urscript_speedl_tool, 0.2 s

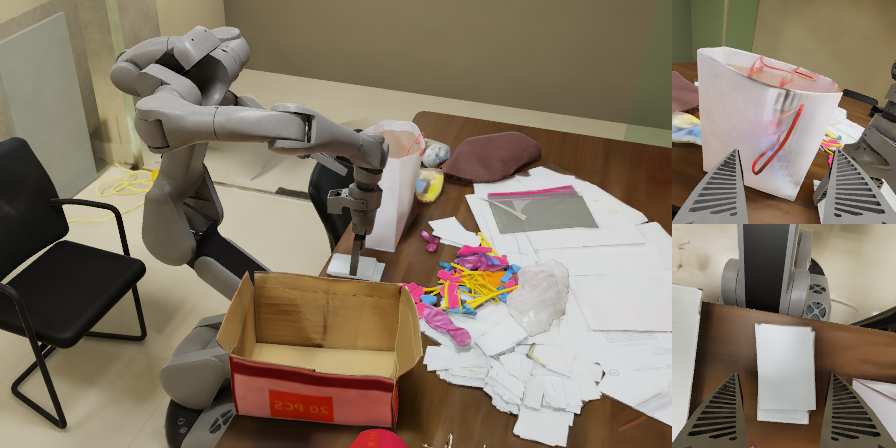R 57 1225 1622, -8 100 2, 18 0 98, 114. L 34 1050 1825, 88 36 -31, -20 -30 -93, 119. Camera 1265, 0 56 83, 100 0 0

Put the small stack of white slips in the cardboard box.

speedl(in_tool([0.002, -0.002, 0.054, 0.00, 0.00, 0.00]), a=5) # right
rq_move(12) # right
speedl(in_tool([0.000, 0.000, 0.000, 0.00, 0.00, 0.00]), a=5) # left
rq_move(2) # left
